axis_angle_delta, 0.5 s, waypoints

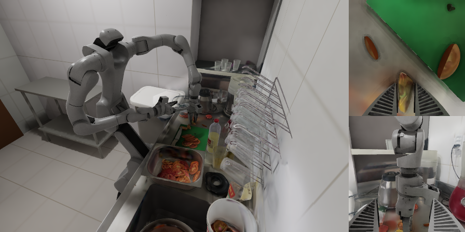R 326 244 227, 49 86 -17, 87 -50 1, 102. L 401 352 16, 1 3 -100, -67 -74 -3, 33. Camera 656 -802 878, -28 77 -56, 94 34 0

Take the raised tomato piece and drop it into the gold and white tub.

right position: 0.0 0.0 0.0; gripper: 10.2
left position: 0.2 0.1 0.0; rotation: -0.18 -0.98 0.00 0.5; gripper: 2.7
